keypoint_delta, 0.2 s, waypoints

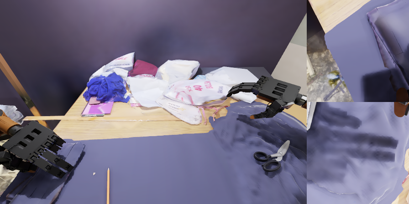R 489 435 531, -11 98 13, 16 15 -98, 131, tips -97 -54 163, -165 -191 134, -142 -215 130, -37 -90 42, -19 -109 35. L -473 572 302, -11 99 1, 97 11 23, 126, tips -99 60 160, -158 183 133, -138 212 130, -37 90 42, -18 109 35. Base. Camera 600, 0 60 80, 100 0 0

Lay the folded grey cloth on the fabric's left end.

R500500500501501496499499505t500500500i500500500m500500500r500500500l500500500 L500486500491499496510501501t501499501i506495504m508492507r500500500l500500501 B500500500
